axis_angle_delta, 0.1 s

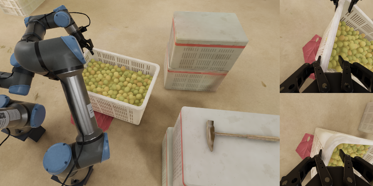R 569 194 281, 0 -47 -88, 50 -76 40, 57. L 350 138 287, 51 -11 -85, 51 -77 40, 57. Camera 42 -585 1073, 48 32 -82, 56 -83 0

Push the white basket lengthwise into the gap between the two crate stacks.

right position: 0.3 -0.6 0.6; rotation: -0.36 -0.91 -0.18 0.4; gripper: 5.6
left position: 0.2 -0.3 0.3; rotation: -0.31 -0.80 -0.52 0.7; gripper: 5.6
